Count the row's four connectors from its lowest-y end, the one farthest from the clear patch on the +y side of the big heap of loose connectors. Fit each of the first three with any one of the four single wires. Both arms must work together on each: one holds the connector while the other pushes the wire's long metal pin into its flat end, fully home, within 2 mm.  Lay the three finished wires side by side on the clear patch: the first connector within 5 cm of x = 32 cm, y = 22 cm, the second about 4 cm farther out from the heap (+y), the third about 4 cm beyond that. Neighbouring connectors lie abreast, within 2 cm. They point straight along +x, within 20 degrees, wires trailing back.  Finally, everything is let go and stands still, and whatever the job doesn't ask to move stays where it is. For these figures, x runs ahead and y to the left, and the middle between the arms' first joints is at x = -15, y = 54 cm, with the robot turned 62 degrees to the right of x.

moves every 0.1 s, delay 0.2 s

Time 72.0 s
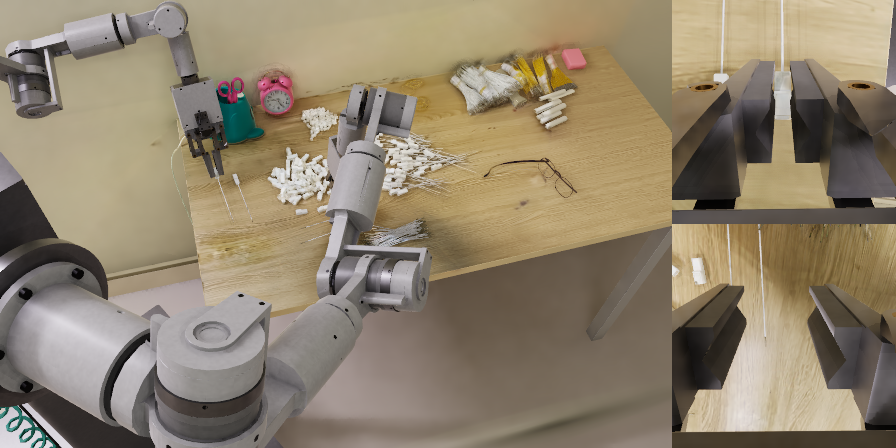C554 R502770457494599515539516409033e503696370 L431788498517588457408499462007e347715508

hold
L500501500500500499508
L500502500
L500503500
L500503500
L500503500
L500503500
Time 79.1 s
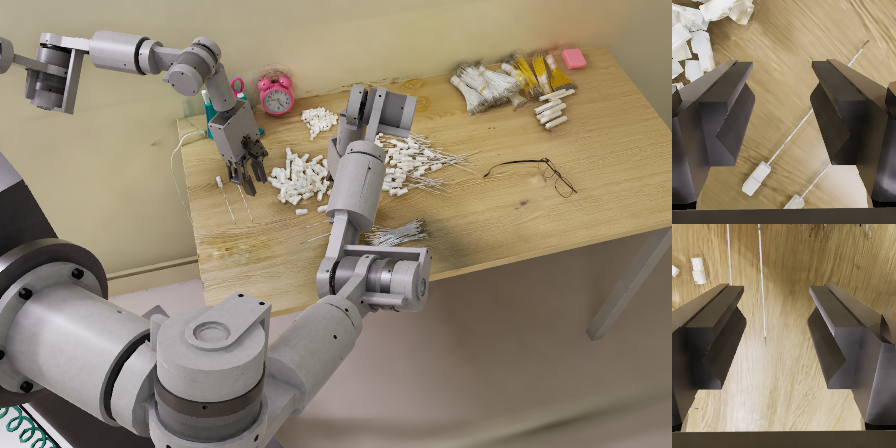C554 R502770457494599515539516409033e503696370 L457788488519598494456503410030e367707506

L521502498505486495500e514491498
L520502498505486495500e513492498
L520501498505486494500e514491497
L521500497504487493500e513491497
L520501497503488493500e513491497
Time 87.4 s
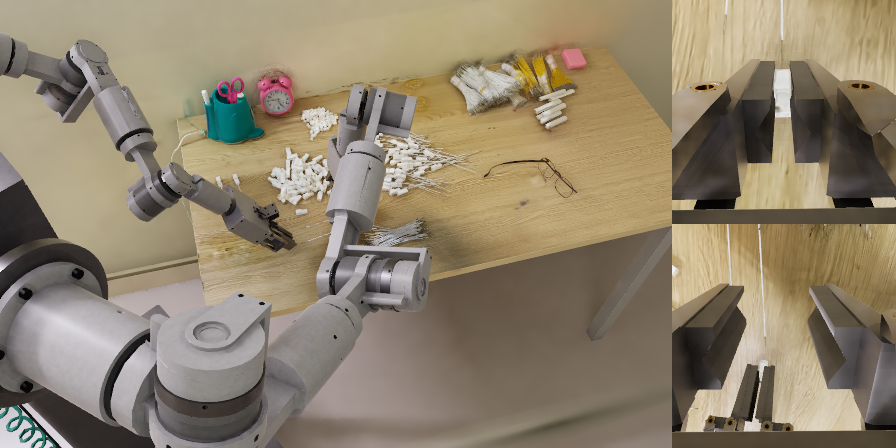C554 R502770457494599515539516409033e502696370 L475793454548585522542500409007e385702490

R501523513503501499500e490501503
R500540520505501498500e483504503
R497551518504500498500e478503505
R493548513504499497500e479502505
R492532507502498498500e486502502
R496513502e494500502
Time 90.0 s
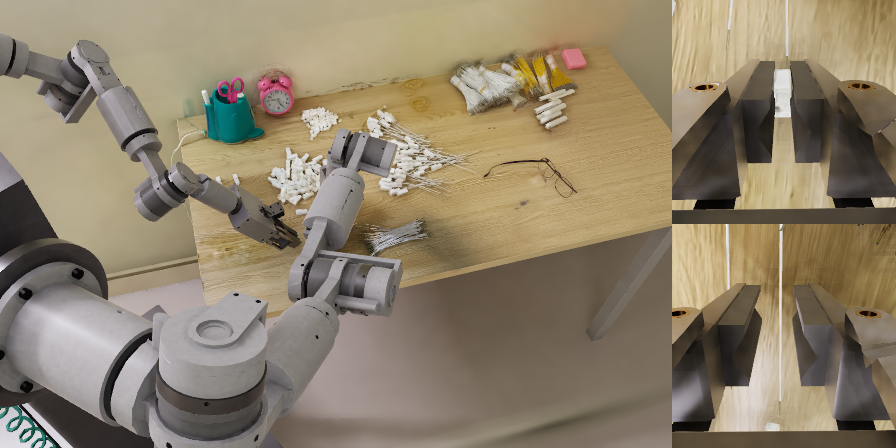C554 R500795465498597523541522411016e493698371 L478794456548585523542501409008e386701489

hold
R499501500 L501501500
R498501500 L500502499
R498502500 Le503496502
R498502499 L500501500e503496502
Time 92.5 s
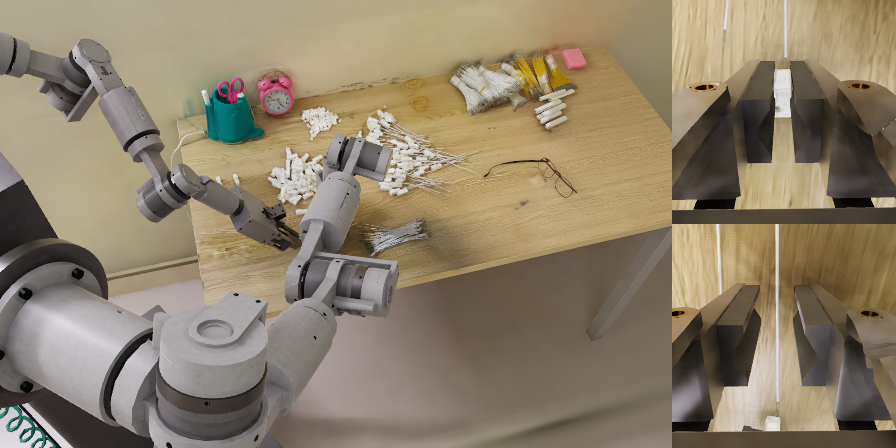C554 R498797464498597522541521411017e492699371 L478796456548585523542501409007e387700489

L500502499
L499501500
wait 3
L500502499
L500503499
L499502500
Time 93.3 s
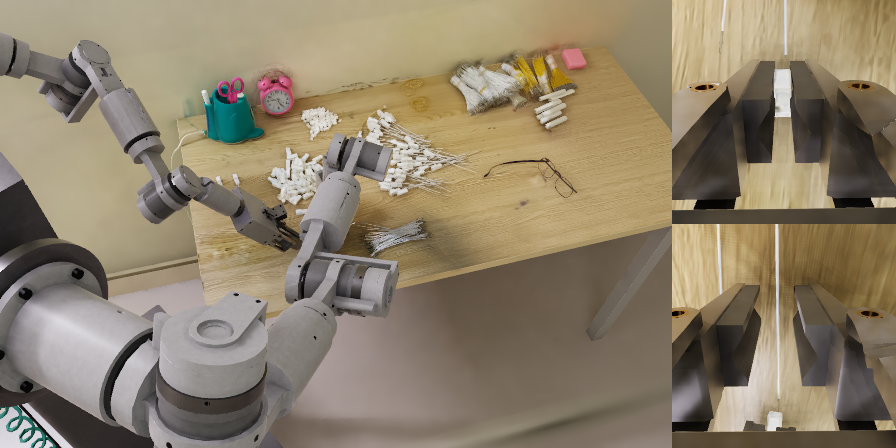C554 R498797464498597522541521411017e492699371 L479796456549584523542501409007e386701489

hold
hold
hold
L500498502
L501496504
L501497503
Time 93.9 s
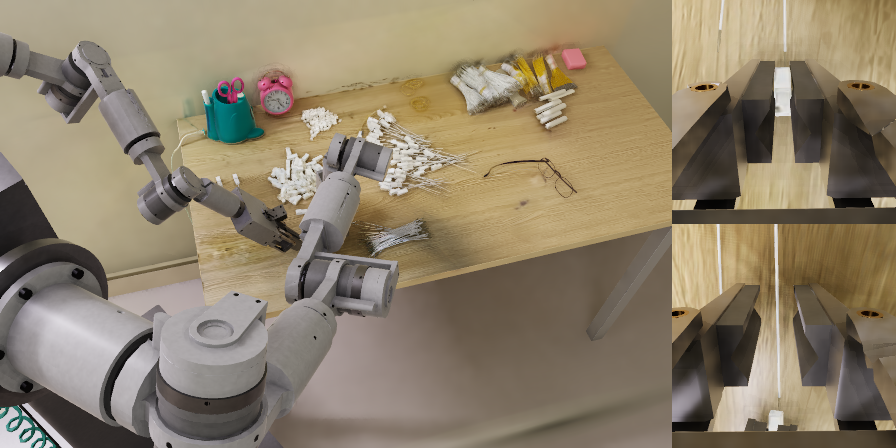C554 R498797464498597522541521411017e492699371 L479796456549584523542500409007e386701489

L500497501
hold
hold
hold
hold
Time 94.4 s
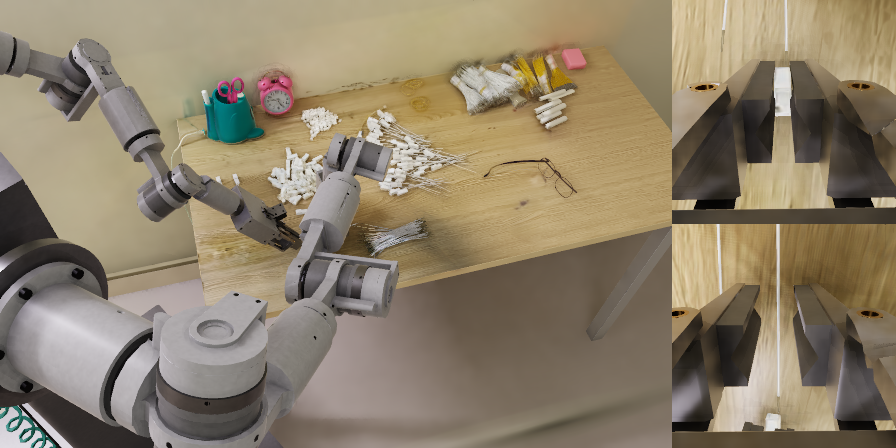C554 R498797464498597522541521411017e492699371 L479796457548585522542500409007e386700489

L501500499
L501501498
L500501497
L501500497
L501500498
L500502499
L500503499
L500503500
L500503500
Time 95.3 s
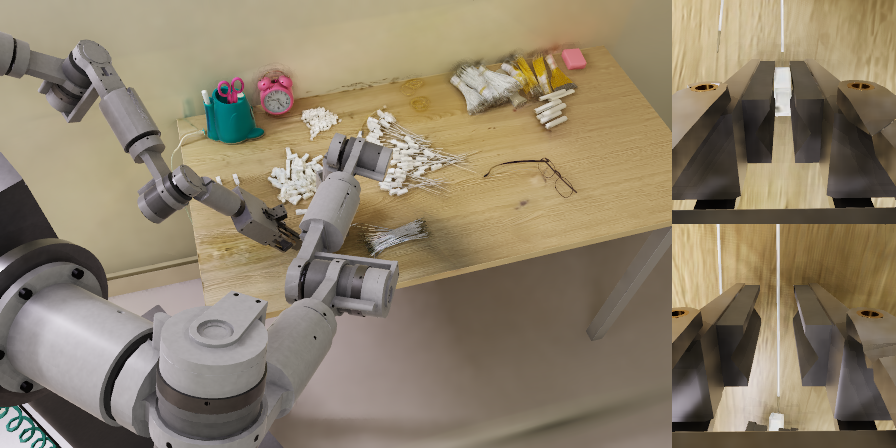C554 R498797464498597522541521411017e492699371 L479796456548585523542501409007e387700489

L500503500
hold
hold
hold
hold
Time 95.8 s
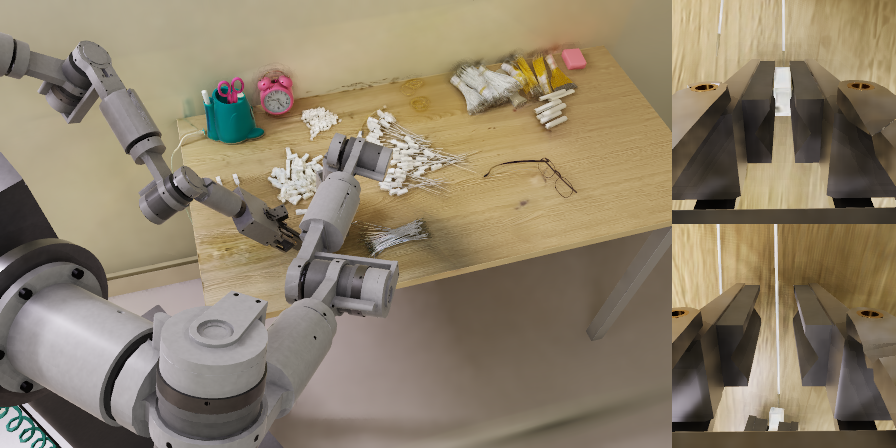C554 R498797464498597522541521411017e491699371 L480797456549584523542501409007e387700488

R500501500500500500483
R499502500500500500483
R500501500500500500492
hold
hold
hold
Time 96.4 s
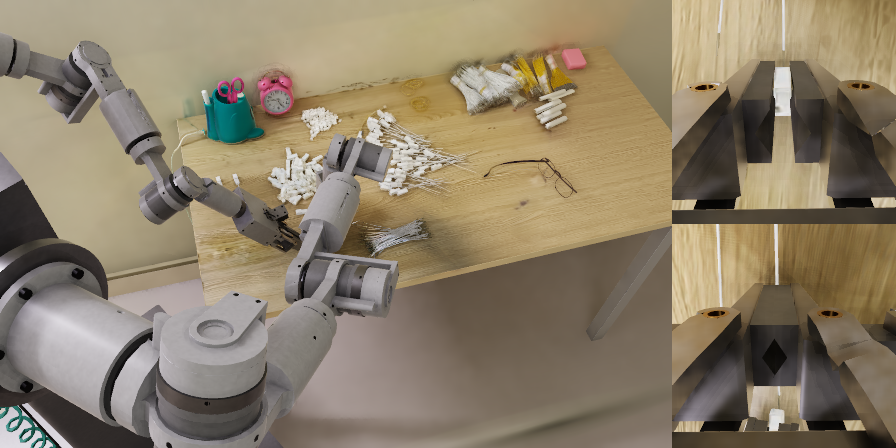C554 R498797465498597523541522411000e491699371 L480797456549584523542501409007e386701488

L497499499501500497494
R500499500 L496498498503501494494
L496499497502501496494
R500498500 L497499499502500495494
R500496500 L498499499503500494494
R500495500 L497500499503501494494
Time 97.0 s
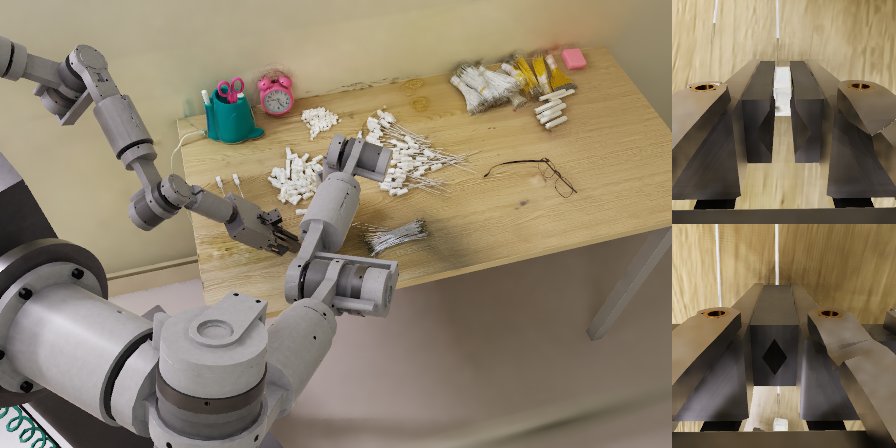C554 R498797464498597522541521411000e491699371 L479796455555579525541500409007e384703488

R500495501 L498498499503501494494
R500497500 L498499499502501496494
R500492500 L499495499502501496494
R500486500 L499490500502501495494
R500491500 L500494500501500497494
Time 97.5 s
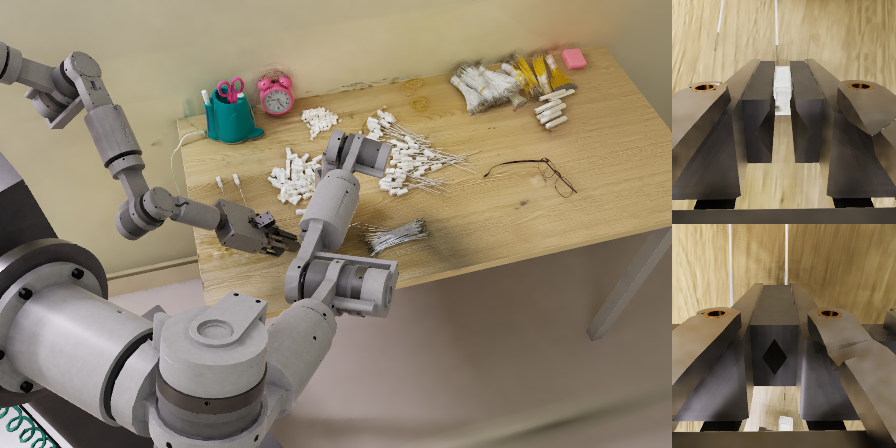C554 R497794465497597523541522412000e491699371 L478795455563573528540500408007e380706488

hold
hold
hold
hold
R499500500500500500534
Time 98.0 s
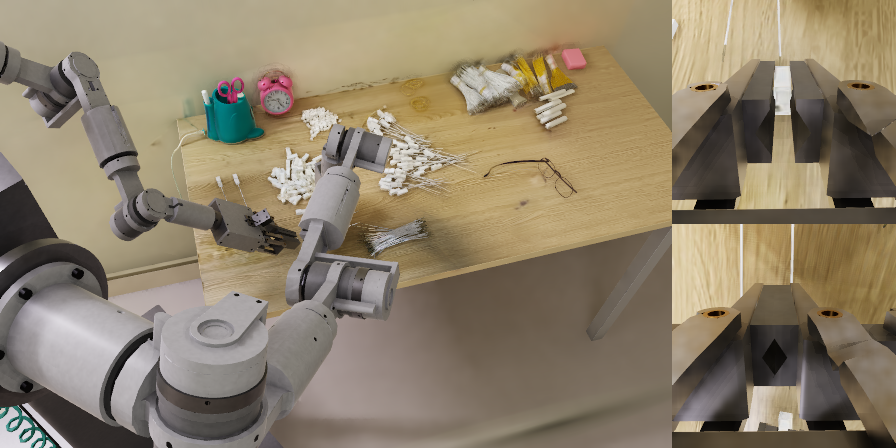C554 R497792465497597523541522412000e492699370 L477793455565571528540500408007e379707488

R500500500500500500534
R500500500500500500528
R500500500500500500509
hold
hold
hold
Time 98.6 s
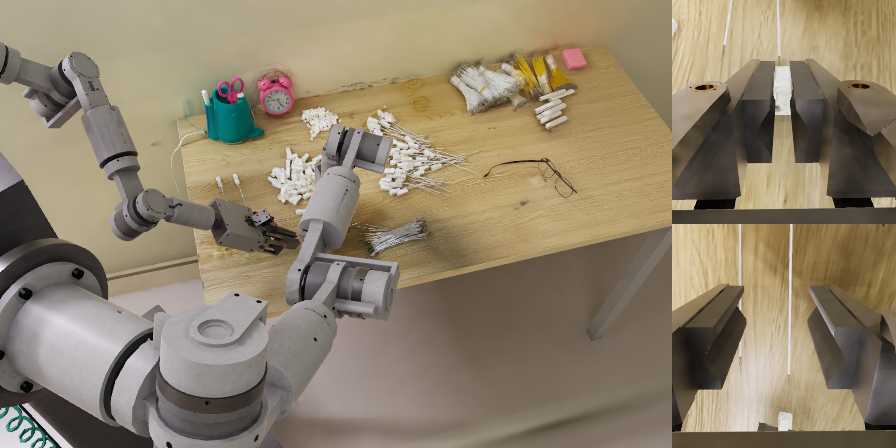C554 R497792465497597523541522412033e492699370 L477793455565571528540500408007e379707489

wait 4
L500500502501500501494e500500500
L500500507500500504494e499500501
L500500513499499507494e497501504
L500500517498499510494e497501504
L498501517497500512494e496501505
L497501515495500512494e495502505
L496501511493501511494e495502505
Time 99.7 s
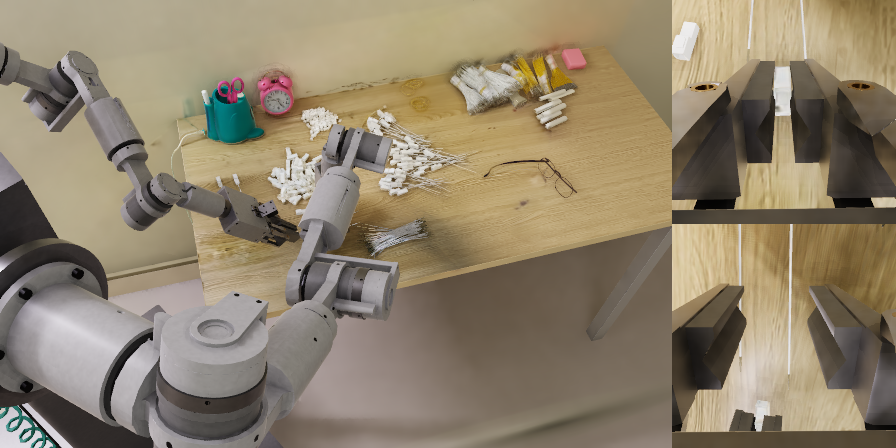C554 R497792465497597523541522412033e492699370 L477793461554580527539505408007e378707490

L496501506493502509494e495502505
L496500504494502506494e495502504
L497500502496501503494e496501503
Le499500501
hold
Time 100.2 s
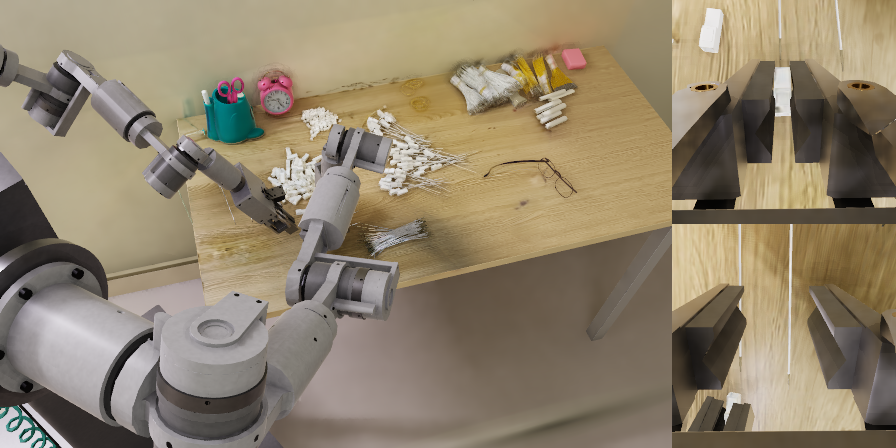C554 R497792465497597523541522412033e492699370 L475793465542589517536501407007e376708492

hold
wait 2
R502501510504501502500e500502498
R509503527512505505500e500506494
R513503528514506506500e500507492
R508503512507504503500e500505495
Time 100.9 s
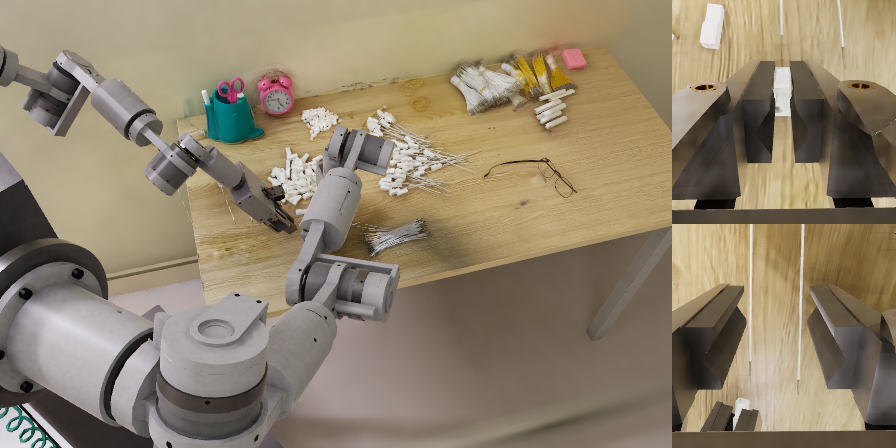C554 R499792471495595531538531413033e492700370 L475793465542589517536501407007e376708492

R502501501
hold
hold
hold
hold
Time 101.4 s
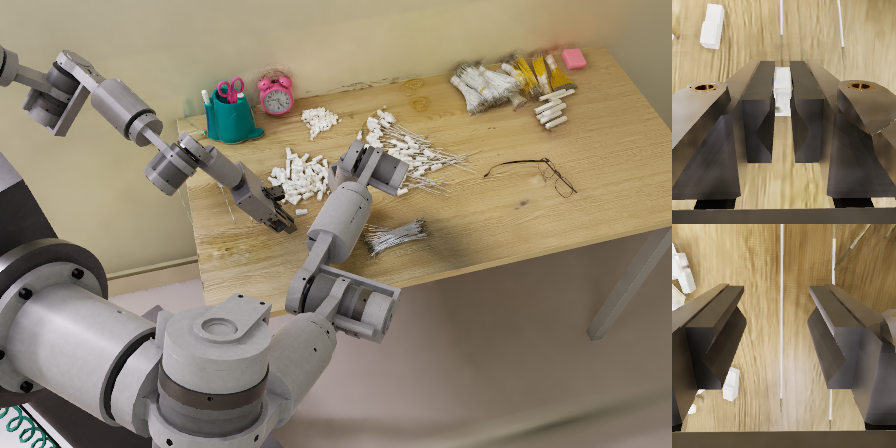C554 R502793473494593537534537413033e492702368 L475793465542589517536501407007e376708492

R499501500500500500483 L501500501
R499501500500500500483 L502500501
R499501500499500500488 L503500500
R499501500 L503501500
R498501501 L502501500
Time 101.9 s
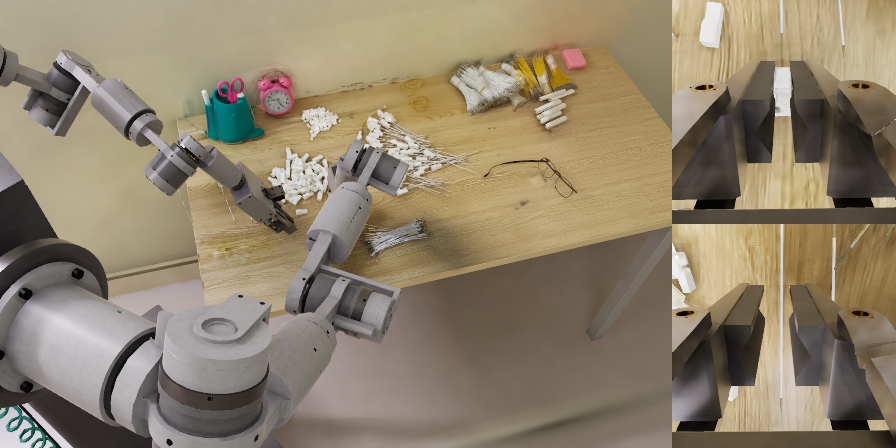C554 R501794473494593536534536413013e492702368 L475794466542589517536501407007e376708492

R498500501 L502500500
R498500500 L503500500
R498501500 L503500500
L503501500
R499501500 L503501500
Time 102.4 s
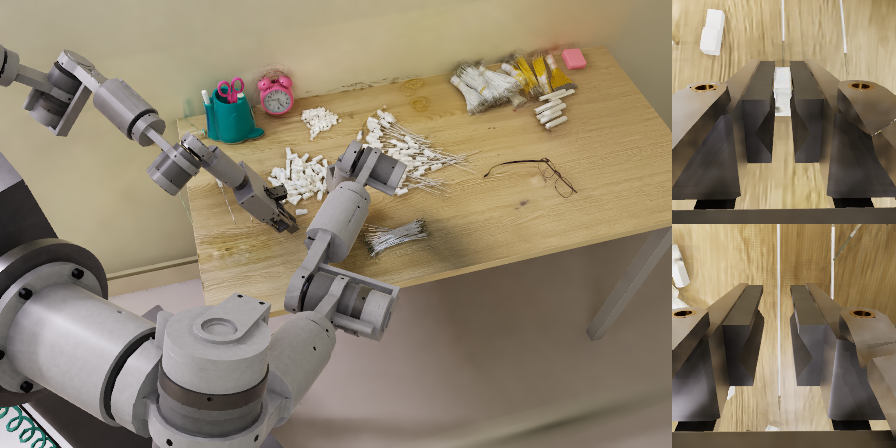C554 R500794473494593536534536413014e491701368 L476794466542589517536501407007e377708491

R498501500 L502500500
R498501500 L502500500
R498501500 L503501500
L503501500e505495502
R498501500 L503500500e505495503
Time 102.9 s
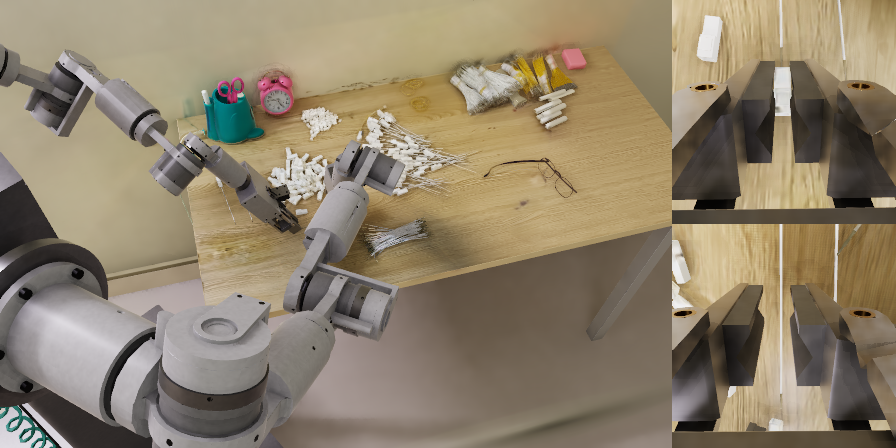C554 R500794473494593536534536413014e491701368 L478794466542589517536501407007e378707491

L502499501
R499501501 L501500500
R499501500 L500501500
R498502500e503502497 L500501500
R497502500 L500501500
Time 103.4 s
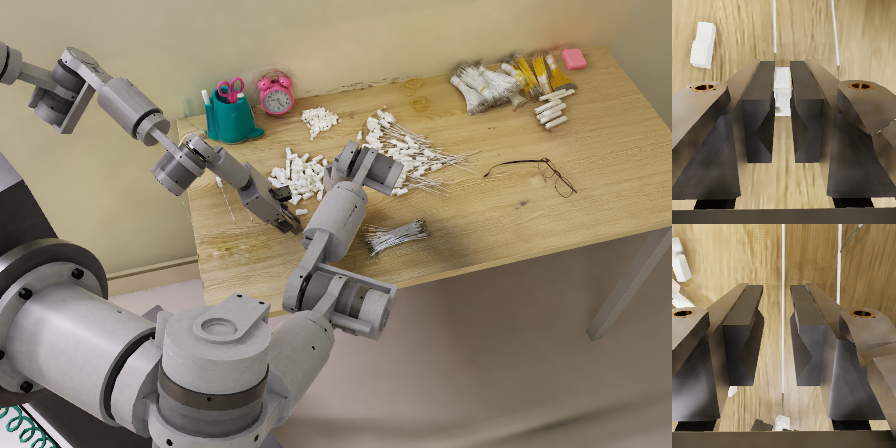C554 R499794473494593536534536413014e491701368 L479794465542589517536501407007e379706491

R497501500 L500502500
R498501500
R498501500
R499501500
R500502501
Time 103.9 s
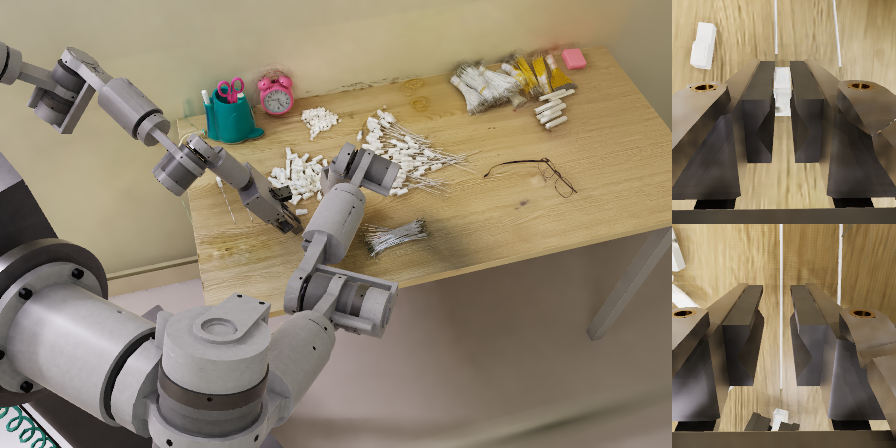C554 R498795473494593536534536413014e491702368 L479795466542589517536501407007e379706491

R500502501
R500502501
Le503496503
R499502501 Le504496503
R499502501
hold
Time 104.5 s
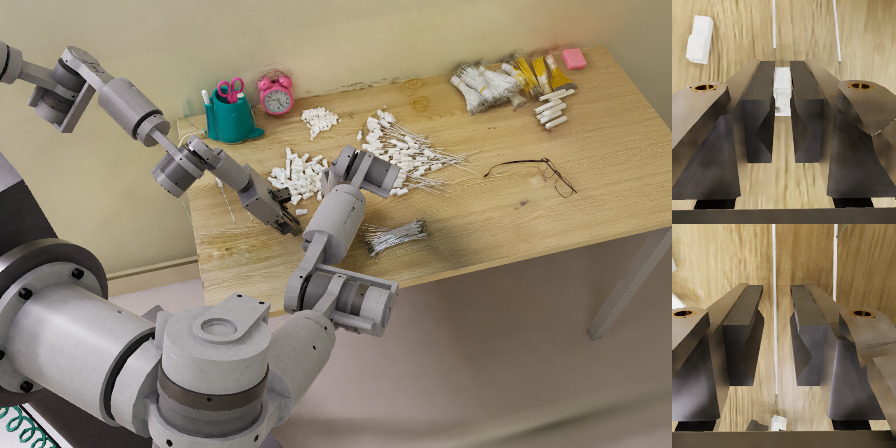C554 R498797473494593535533535413014e491702368 L478795466542589517536501407007e379706492

R500500500
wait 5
L500501501
L500502502
L499503502
L499503501
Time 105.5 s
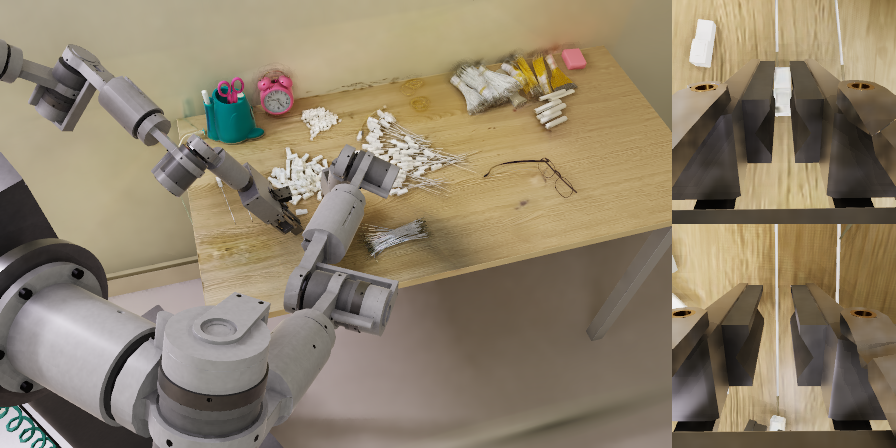C554 R498797473494593536534536413014e491701368 L479795466542589516536501407007e379705492

L500503501
L500503501
L500503500
L499502499
L500501500
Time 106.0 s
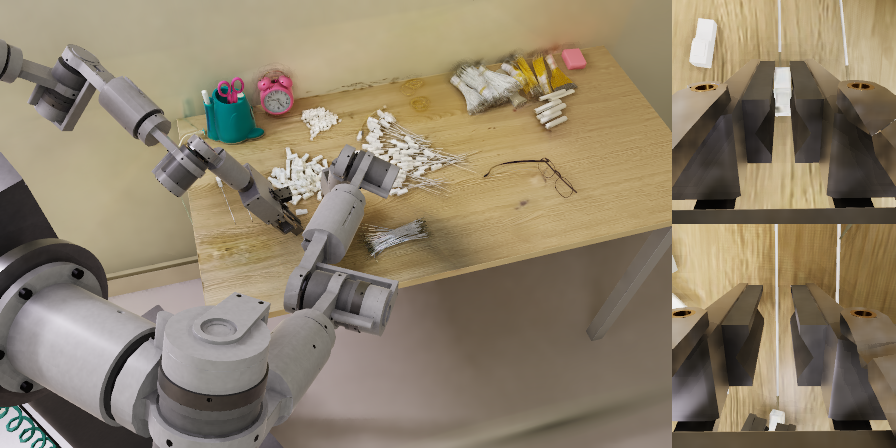C554 R498797473494593536534536413014e491701368 L479796466542589517536500407007e379705492

hold
hold
hold
R500501500500500500486
R500502500500500500486
R500502500500500500493
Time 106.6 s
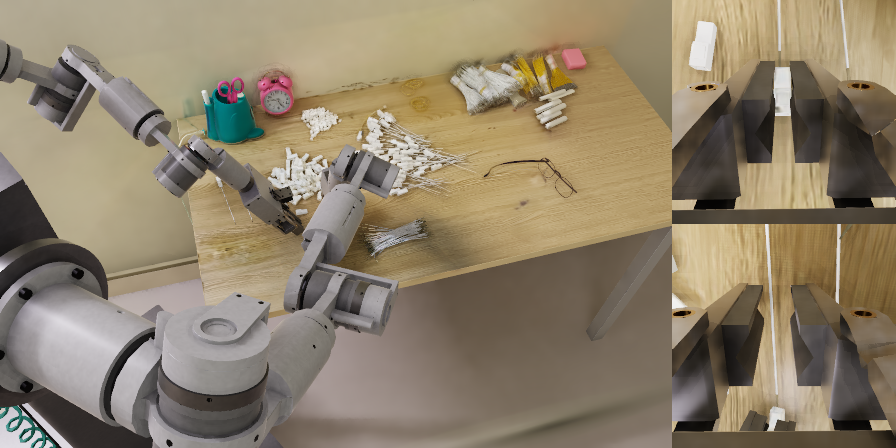C554 R498797473494593536534536413007e491701368 L479796466543589517536500407007e379705492

hold
hold
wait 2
R500498500500500500514
R500497500500500500511
R500498501500500500510
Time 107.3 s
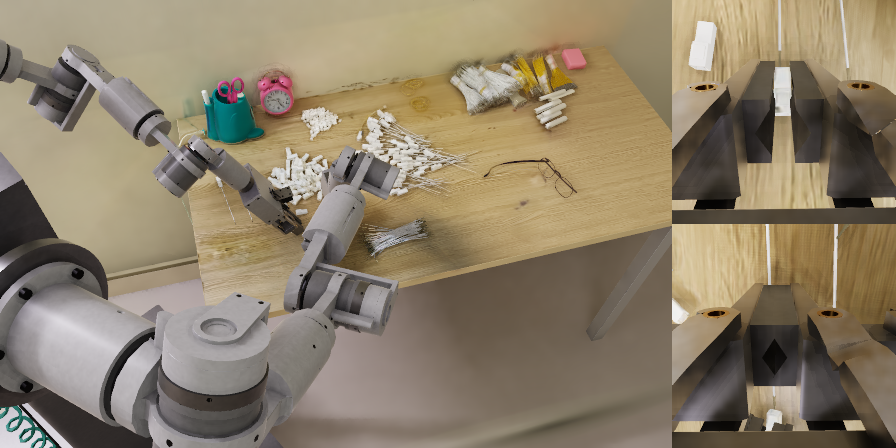C554 R498797473494593536534535413000e491701368 L479796466543589517536500407007e379705492

R500499502
R501499502
R501499503
R501499502
R501499502
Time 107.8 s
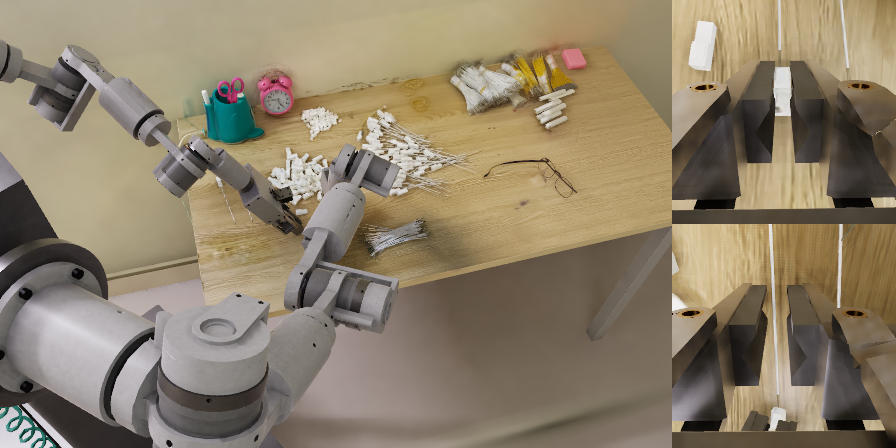C554 R498797473494593535534535413010e491700369 L479796466543589517536500407007e379705492

R500499502
R500499503
hold
hold
hold
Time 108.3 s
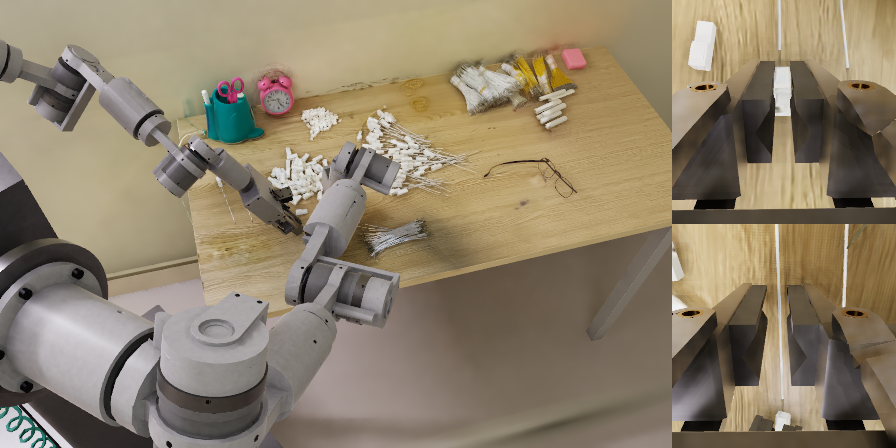C554 R499796474494593535534535413010e492699370 L479796466543589516535500407007e379705492

hold
R500501499
R500501498
R500501498
R499501498
R499501498
R500501499
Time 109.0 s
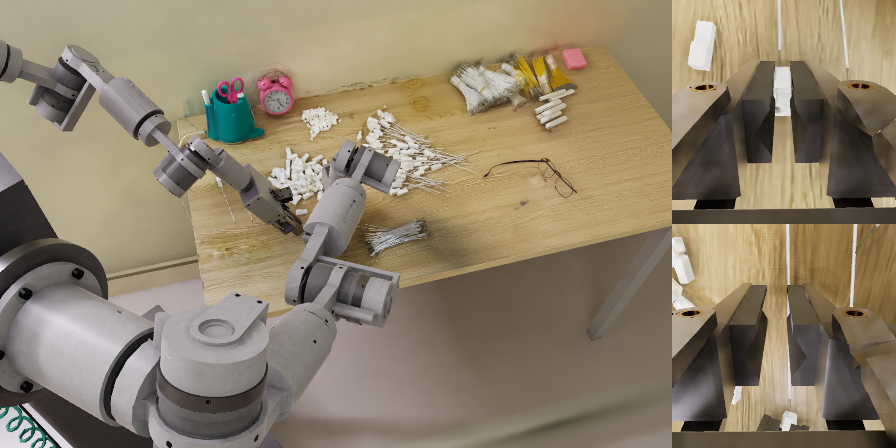C554 R498796475494593536534536413010e492699370 L479796466543589516535500407007e379705492

R500502500
R500502500
R500502500
R500502501
R500502501
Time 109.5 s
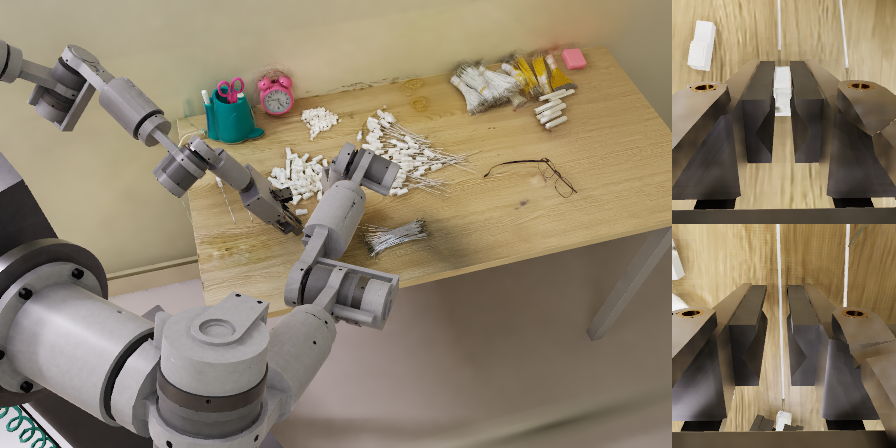C554 R498797474494593536534535413010e491700370 L479797466543589516535500406007e379705492

hold
hold
hold
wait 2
R500500500500500500490
R500501500500500500490
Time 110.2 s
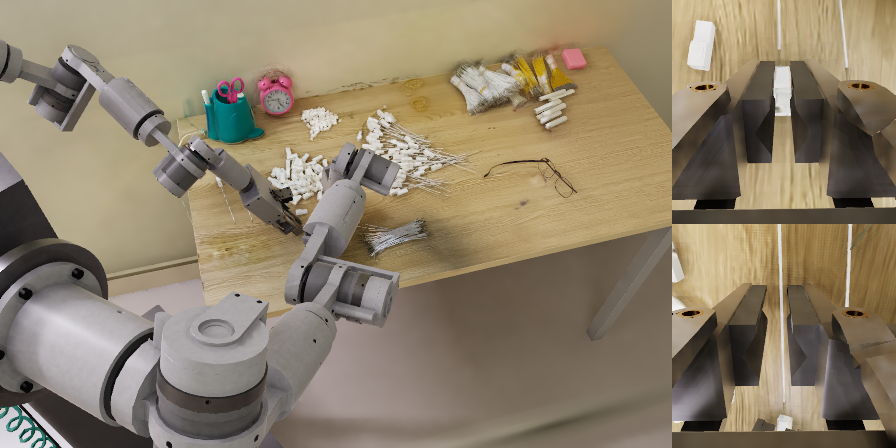C554 R499797475494593536534535413010e491699370 L479797466543589516535500406007e379705492

hold
hold
hold
hold
L498498501501500497494
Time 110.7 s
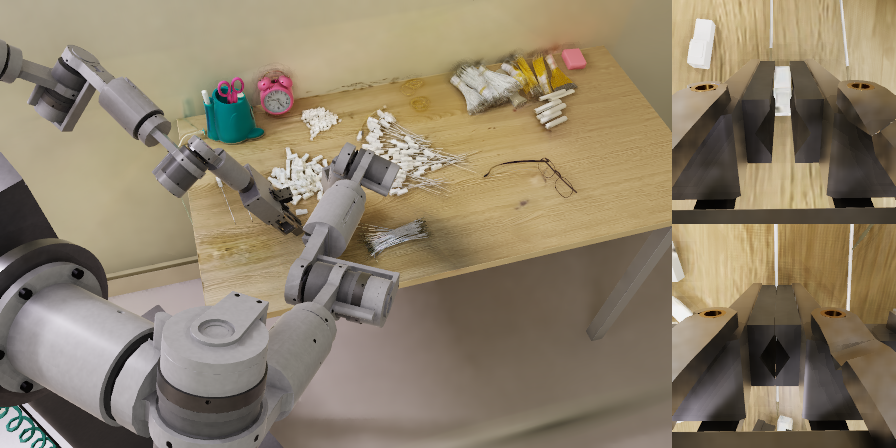C554 R498797475494593536534536413000e491699370 L479797466542589516535500407007e378706492

R500499500 L495497502502501495494
L494499502502501495494
R500498500 L496499502502501494494
R500496500 L497499502502502494494
R500495500 L497499502502501494494
R500496500 L497499501502501494494
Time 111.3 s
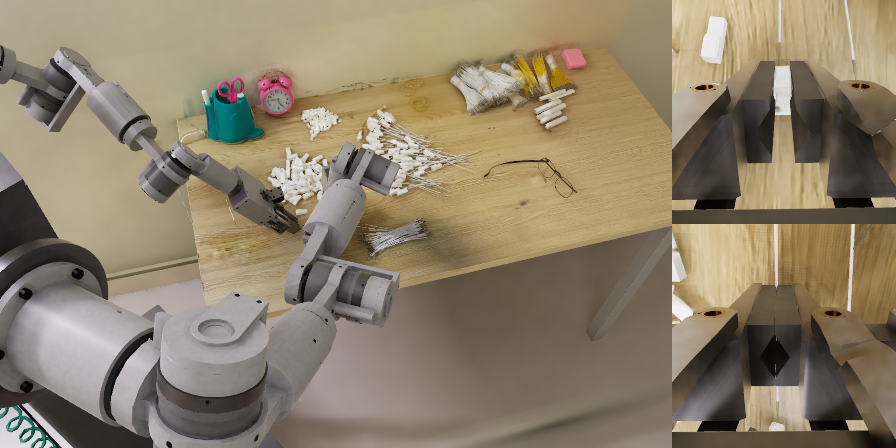C554 R498796475494593536534536413000e491699370 L477796467551584519534500406007e372709494

R500497500 L498499500502501496494
R500492499 L498495500502501496494
R500486500 L499490500502501495494
R500491500 L499494501501501497494
R501498500
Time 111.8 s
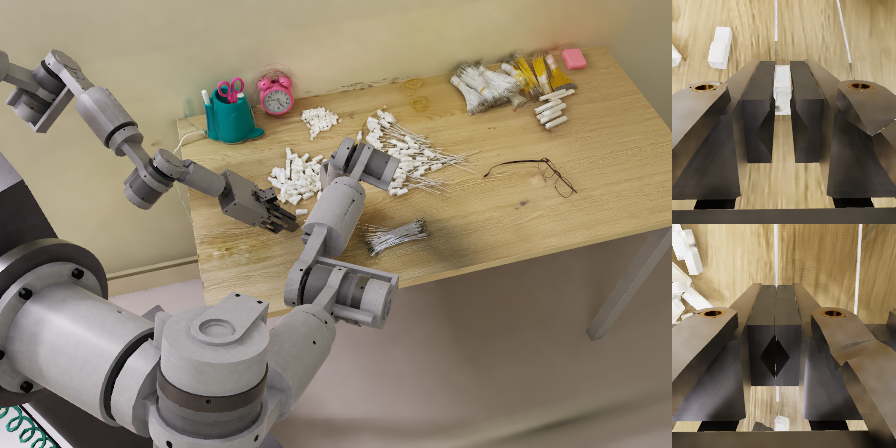C554 R497792475493593536534536413000e491700370 L476793467560578520532500405007e367712496

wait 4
R500501499
R500502499
R500502499
R500501499
R499501499
R498501499
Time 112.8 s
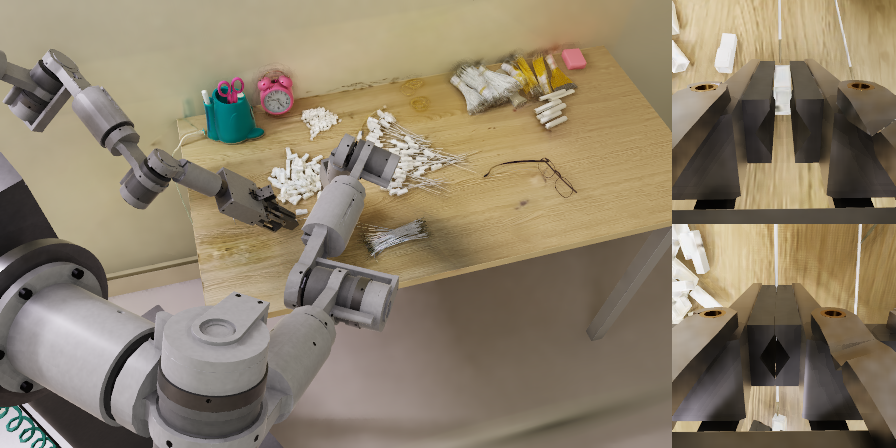C554 R497792475493593536534536413000e491700369 L476793467560577521532500405007e366712497

R498500499
R498500499
R497500499
R497501499
R498500500
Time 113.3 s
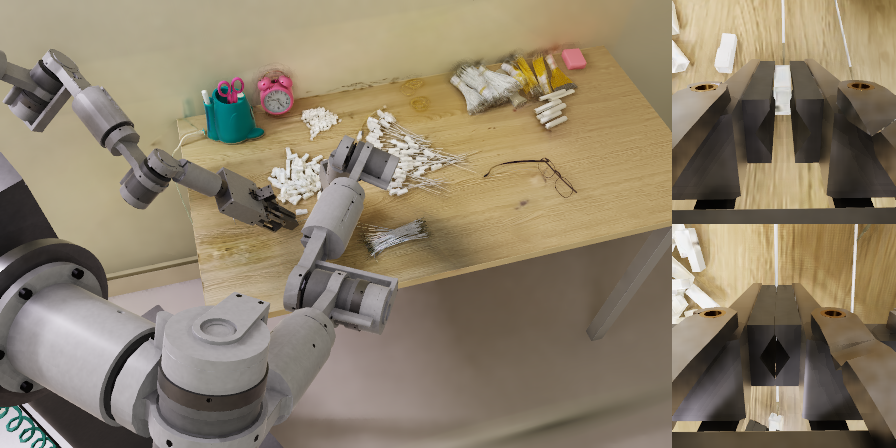C554 R497792474494593536534536413000e491701369 L476793467560577521532500405007e366712497

hold
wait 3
R497500500
R494500500
R494500499
R494501498
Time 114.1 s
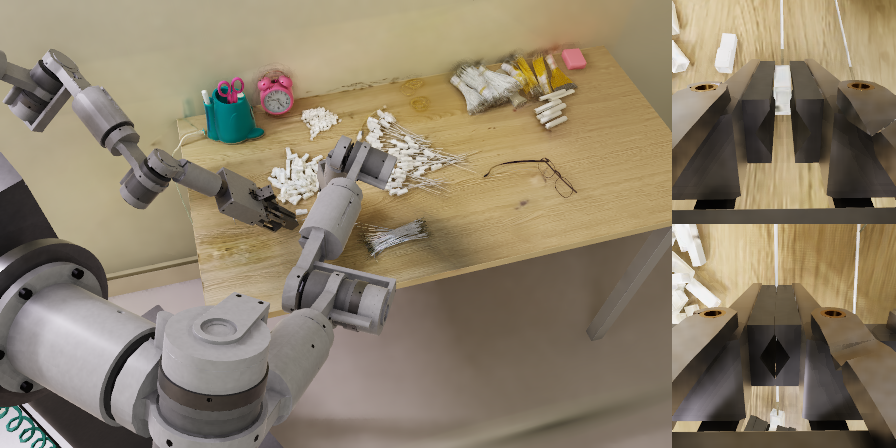C554 R496792474494593536534536413000e490702368 L476793467560577521532500405007e366712497

R494501498
R494501498
R496501498
R496501498
R496500498
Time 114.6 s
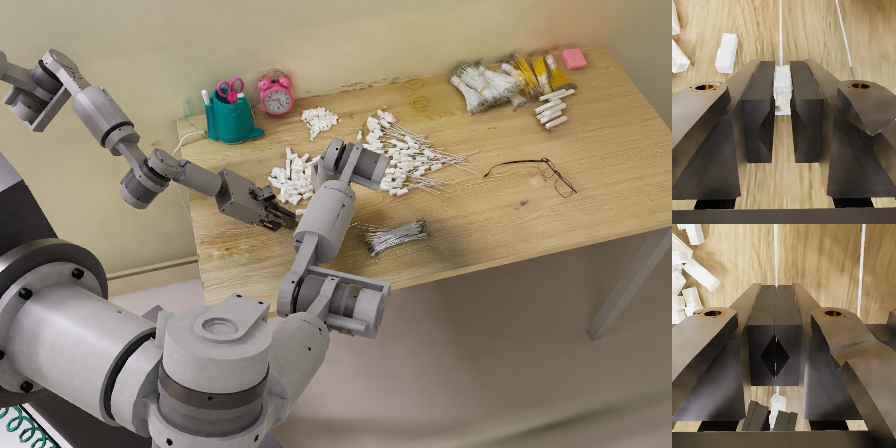C554 R493793473494593536534536413000e488703367 L476793467560577521532500405007e366712497

R496500499
R497501499
R497501499
R497500499
R497500499e505501498
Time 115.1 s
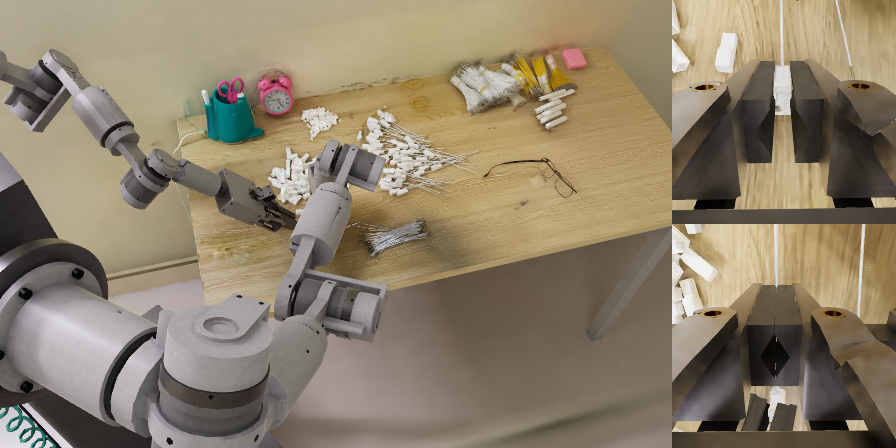C554 R492793473494593536534536413000e488704366 L476793467560577521532500405007e366712497

R498501499e506501498
R498500499
R497500499
R497501499
R497500499
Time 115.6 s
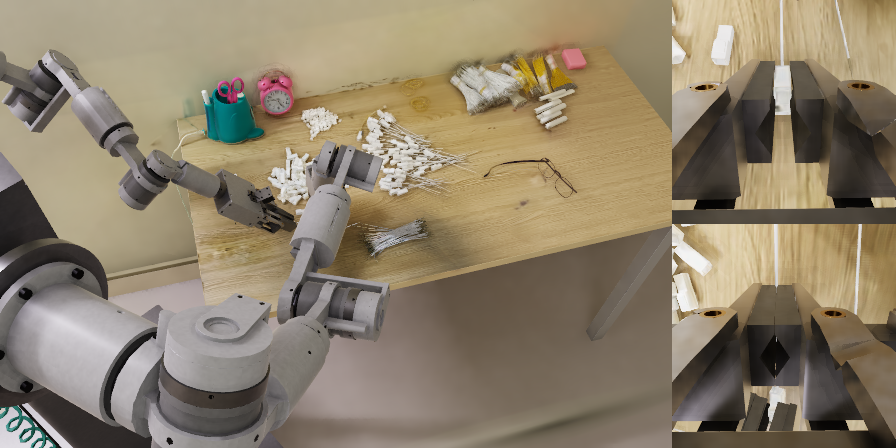C554 R491793472495593536534536413000e489705366 L475793467560578520532500405007e366712496

R497500499
R497500499
R496500499
R497501499
R497501499
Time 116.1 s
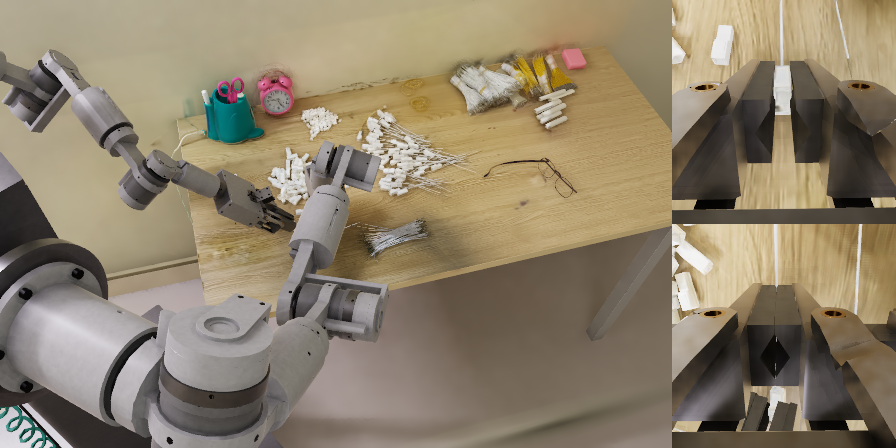C554 R491793472495593536535536413000e488705365 L475793467560578520532500405007e366712496

R497500500
R498500500
R498500500
R498500500
R498500500
R498499500
R498499500
R498492497500500501534
R499485494500500501534
R505481500500500500526
R514479506500500500507
R517476509
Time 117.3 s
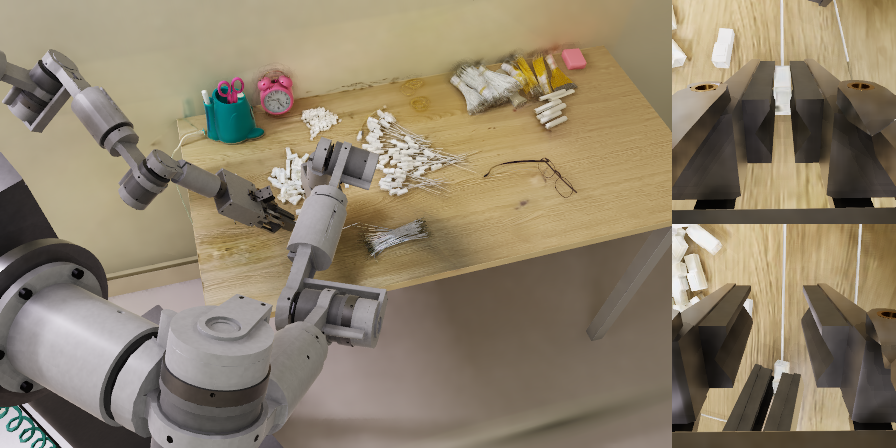C554 R489789470494593535534535413033e489706365 L475793467560577520532500405007e366712496

R518475510
R519476509
R522476509
R523475509
R523475508
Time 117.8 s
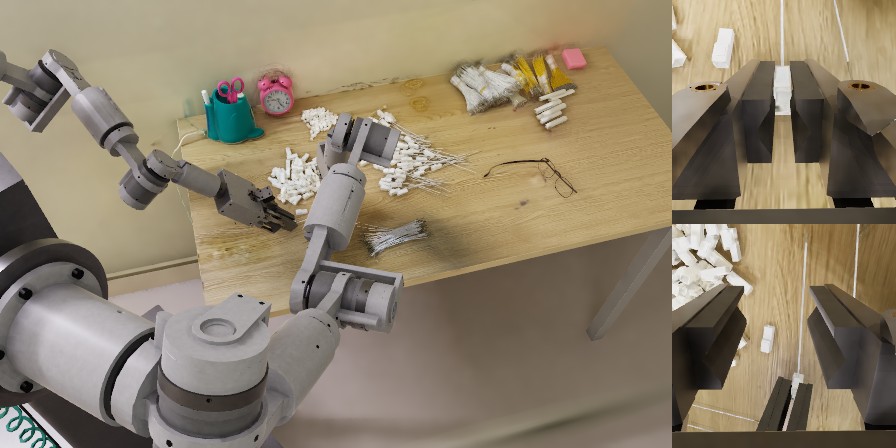C554 R499776475493593535534536413033e494700369 L475793467560577520532500405007e366712496

R514485505
R504495502
hold
hold
hold
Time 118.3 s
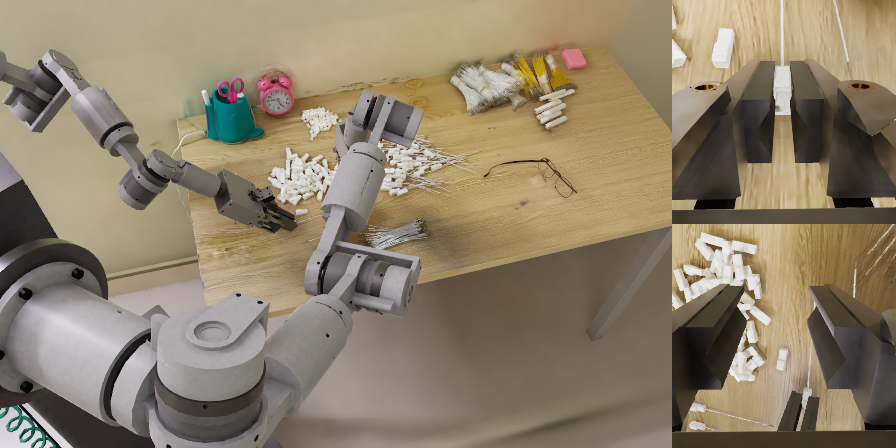C554 R505769477494593536534536413033e499695372 L475793467560577520532500405007e366712496

hold
Le500500499
L499499501500500501494e499501499
L497499502501501502494e498502499
L497498503501502503494e497502500
L495498504501503504494e495503500
L494498505500503504494e493504500
L492498506500503505494e492504500
